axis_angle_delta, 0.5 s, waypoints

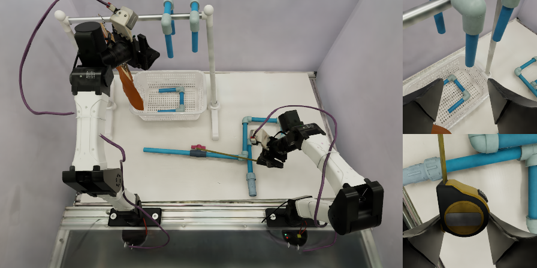R 206 -219 114, 8 43 -90, 98 -22 -2, 54. L 424 215 467, 79 -59 -18, -59 -81 4, 60. Camera -164 49 967, 49 0 -87, 0 -100 0

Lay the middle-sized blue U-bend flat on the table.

right position: 0.1 0.0 0.1; rotation: -0.36 0.01 0.93 0.2; gripper: 3.0
left position: 1.4 -1.4 0.9; rotation: -0.12 -0.38 -0.92 10.2; gripper: 6.0
